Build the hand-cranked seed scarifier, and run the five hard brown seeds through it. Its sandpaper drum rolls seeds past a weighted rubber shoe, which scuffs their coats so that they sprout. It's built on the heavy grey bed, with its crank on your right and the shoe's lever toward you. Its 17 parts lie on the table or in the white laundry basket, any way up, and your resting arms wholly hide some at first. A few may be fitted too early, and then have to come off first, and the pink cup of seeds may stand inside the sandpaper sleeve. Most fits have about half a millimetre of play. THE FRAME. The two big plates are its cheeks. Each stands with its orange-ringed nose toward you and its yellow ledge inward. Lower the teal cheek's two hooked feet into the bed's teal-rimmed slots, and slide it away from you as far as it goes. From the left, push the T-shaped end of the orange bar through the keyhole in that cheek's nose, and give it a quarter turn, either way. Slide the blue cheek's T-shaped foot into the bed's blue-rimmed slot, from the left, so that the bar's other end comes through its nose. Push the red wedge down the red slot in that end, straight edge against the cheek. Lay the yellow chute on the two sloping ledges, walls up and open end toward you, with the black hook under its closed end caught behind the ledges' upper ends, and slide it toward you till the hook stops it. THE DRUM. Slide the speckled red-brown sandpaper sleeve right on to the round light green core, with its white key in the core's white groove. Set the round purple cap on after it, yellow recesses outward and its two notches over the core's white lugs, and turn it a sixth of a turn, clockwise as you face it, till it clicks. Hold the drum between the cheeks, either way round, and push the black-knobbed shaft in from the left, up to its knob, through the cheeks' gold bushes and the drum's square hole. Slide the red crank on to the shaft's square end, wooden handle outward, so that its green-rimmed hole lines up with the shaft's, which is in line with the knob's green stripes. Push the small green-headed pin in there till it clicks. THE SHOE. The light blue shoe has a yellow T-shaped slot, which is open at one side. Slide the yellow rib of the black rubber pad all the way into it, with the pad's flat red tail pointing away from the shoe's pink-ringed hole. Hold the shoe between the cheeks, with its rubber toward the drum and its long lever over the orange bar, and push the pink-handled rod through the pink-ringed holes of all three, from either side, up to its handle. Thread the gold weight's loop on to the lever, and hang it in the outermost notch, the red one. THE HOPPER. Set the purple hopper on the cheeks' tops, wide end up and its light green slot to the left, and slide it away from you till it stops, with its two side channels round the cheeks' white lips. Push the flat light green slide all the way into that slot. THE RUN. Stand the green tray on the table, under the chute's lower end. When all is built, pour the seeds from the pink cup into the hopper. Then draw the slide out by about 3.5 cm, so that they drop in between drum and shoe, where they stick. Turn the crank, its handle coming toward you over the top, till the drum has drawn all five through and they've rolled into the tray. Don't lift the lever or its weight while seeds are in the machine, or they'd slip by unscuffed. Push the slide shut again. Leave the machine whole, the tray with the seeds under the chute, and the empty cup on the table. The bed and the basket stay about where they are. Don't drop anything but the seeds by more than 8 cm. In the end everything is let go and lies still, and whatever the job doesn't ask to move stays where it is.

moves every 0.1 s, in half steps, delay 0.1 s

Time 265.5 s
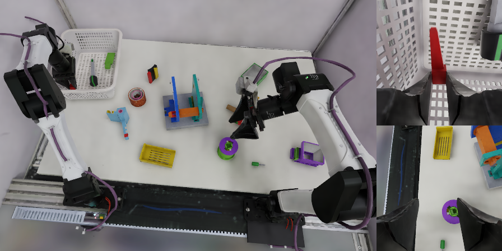C562 R532651331412548493504520598057 L383694397497598518599501514019

L500472500
L499470504
L497470506
L497474506
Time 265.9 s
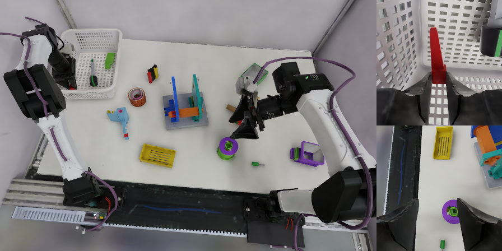C562 R532651331412548493504520598057 L384693397497598518599500514019

L500482503
L501490499
L500490500
L499490501
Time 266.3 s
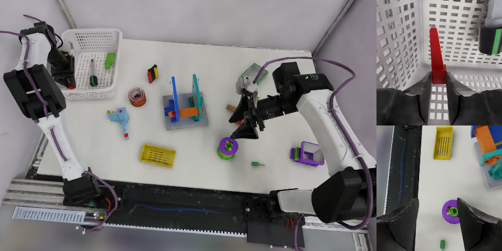C562 R532651331412548493504520598057 L384692397497598518599500514019

L500490503
L500492503
L500492503
L500492503
L500492503
L499496501
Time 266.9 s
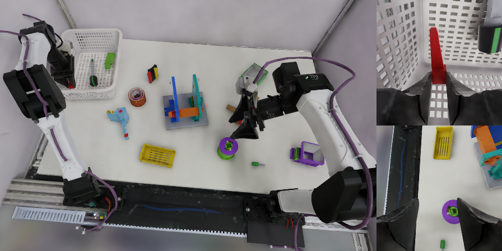C562 R532651331412548493504520598057 L384691397497598518599501514019

hold
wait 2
L513478496501506501490
L530454490501510501490
L551416478506516503490
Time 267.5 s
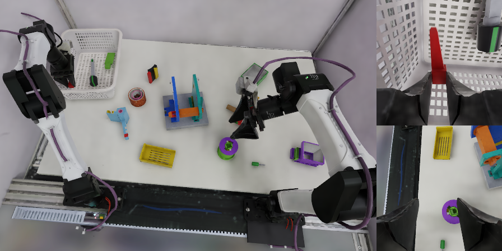C562 R532651331412548493504520598057 L384689397496598520599501513019

L567390465506520503490
L573380448506524503490
L574390433501526501490
L574408419497526500490
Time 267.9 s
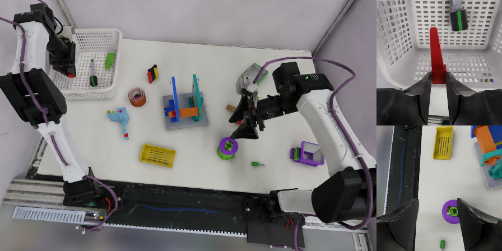C562 R532651331412548493504520598057 L395666394495595531600504504019

L573422412494526500490
L573432403492528500490
L572436399492528500490
L562456400492526500490
